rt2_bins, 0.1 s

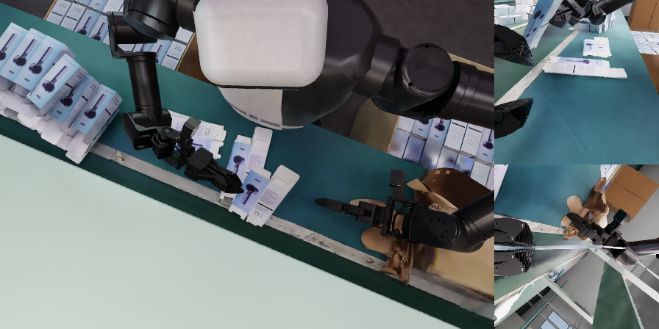R 244 11 147, 15 99 -6, 79 -8 61, 1. L 187 243 101, 6 -82 -57, -15 56 -82, 47. Camera 322 58 1015, -17 -6 -98, -38 93 0

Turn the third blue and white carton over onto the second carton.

0 120 121 120 115 101 140 255 125 119 128 121 123 128 140
